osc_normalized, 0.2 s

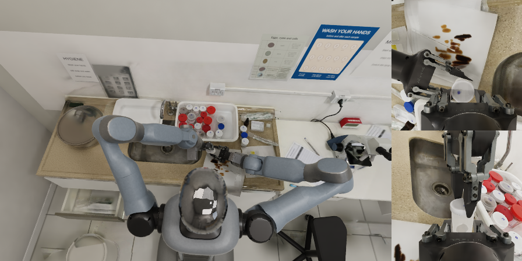R 425 -51 59, 47 67 -57, 88 -30 38, 38. L 414 -40 97, 24 -41 -88, 5 91 -41, 43. Camera -110 22 1268, 48 2 -88, 6 -100 1

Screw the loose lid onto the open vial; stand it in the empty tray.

[0.000, -0.002, -0.002, -0.001, 0.001, 0.000, 0.64, 0.000, 0.000, 0.000, 0.125, -0.202, -0.428, 0.54]
